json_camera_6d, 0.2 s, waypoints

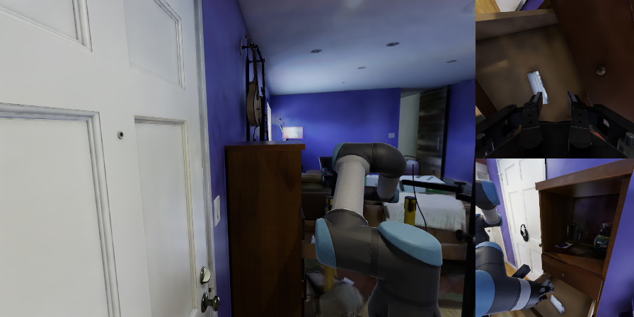R 509 368 1359, -66 71 24, -59 -69 43, 36. Camera 478, -3 -99 -12
{"arm": {"position": [0.509, 0.368, 1.359], "rotation": [-0.468, -0.141, -0.873, -0.588, -0.687, 0.426], "gripper": 0.036}}

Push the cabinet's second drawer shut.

{"arm": {"position": [0.586, 0.353, 1.340], "rotation": [-0.669, -0.241, -0.703, -0.219, -0.840, 0.496], "gripper": 0.036}}
